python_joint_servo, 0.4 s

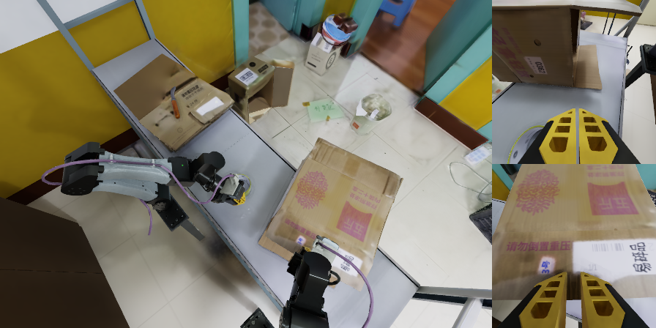R joints 33 52 49 -43 10 11, 242 -178 213, 66 22 -71, 31 -95 -1, 13. L joints -29 60 23 0 32 21, 212 86 129, 34 -79 -51, -91 -41 1, 0. Camera 63 -106 914, 29 33 -90, 75 -66 0
right.servo_j([0.572, 0.915, 0.852, -0.751, 0.174, 0.195])
right.gripper.move(0.013)
left.servo_j([-0.502, 1.050, 0.395, 0.003, 0.554, 0.367])
left.gripper.move(0.000)

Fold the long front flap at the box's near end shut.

right.servo_j([0.562, 0.920, 0.711, -0.614, 0.183, 0.210])
right.gripper.move(0.012)
